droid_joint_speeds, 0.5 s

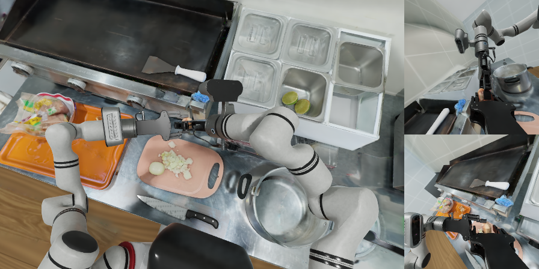R joints 92 91 -102 -69 -98 -80 219, 386 145 294, 18 63 -76, 54 -71 -46, 57. L joints -15 -97 57 90 74 87 -92, 385 157 287, 45 -87 -18, -82 -33 -46, 40. Camera 146 20 901, 34 11 -93, 31 -95 0

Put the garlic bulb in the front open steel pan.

[0.00, 0.03, -0.01, 0.05, 0.00, 0.03, -0.06, 0.19, 0.00, 0.00, 0.00, 0.00, 0.00, 0.00, 0.00, 0.45]
